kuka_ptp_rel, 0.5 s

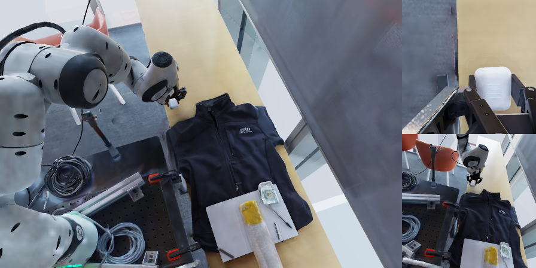R joints 58 54 -7 -102 27 162 118, 411 502 32, 3 14 -99, 100 2 3, 43. Camera 370 -139 1020, 11 41 -90, 96 -26 0

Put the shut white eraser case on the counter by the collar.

PTP_REL {A1 0.16, A2 1.52, A3 0.01, A4 0.96, A5 0.35, A6 0.77, A7 0.04}
GRIP(3.4)
